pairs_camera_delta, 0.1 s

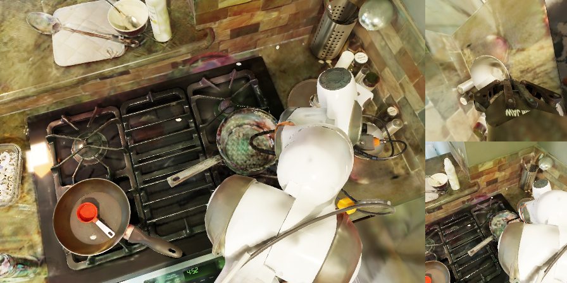R 393 -5 1072, 36 38 85, -93 5 37, 3. Camera 1041, 0 -36 -93

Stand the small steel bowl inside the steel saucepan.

position x=-10 y=-10 z=-27 rotation rx=+0.0 ry=-0.5 rz=+0.1 grip=-3
